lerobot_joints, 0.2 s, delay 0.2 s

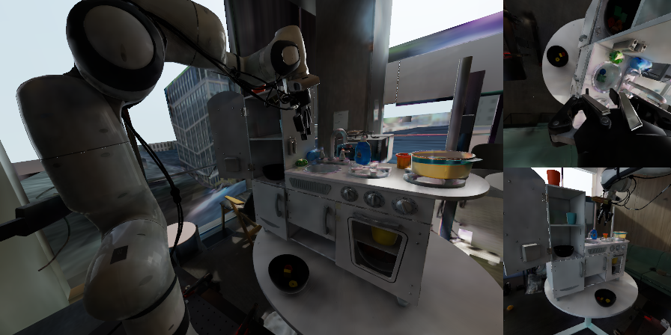R joints -25 -6 12 -100 1 110 72, 585 -127 619, 26 -6 -97, 96 8 25, 52. Camera -75 -370 681, 75 61 -24, 60 -79 -11
{"j1.pos": -24.9, "j2.pos": -6.5, "j3.pos": 12.0, "j4.pos": -99.8, "j5.pos": 1.3, "j6.pos": 110.0, "j7.pos": 71.7, "grip.pos": 59}

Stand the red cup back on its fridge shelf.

{"j1.pos": -21.8, "j2.pos": -21.6, "j3.pos": 14.2, "j4.pos": -108.0, "j5.pos": -3.1, "j6.pos": 115.4, "j7.pos": 60.5, "grip.pos": 60}
